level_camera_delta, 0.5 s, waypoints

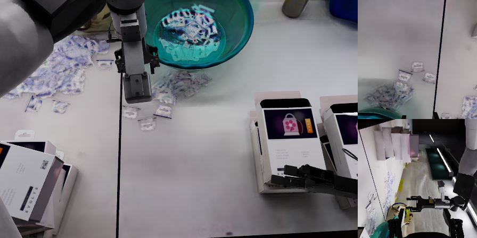R 192 551 122, -98 0 20, 0 -100 -1, 69. L -82 607 371, 0 100 1, -99 0 -15, 48. Camera 803, 1 92 39, 100 -1 0

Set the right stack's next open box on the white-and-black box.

R565575475499569501501 L501589477500500500500
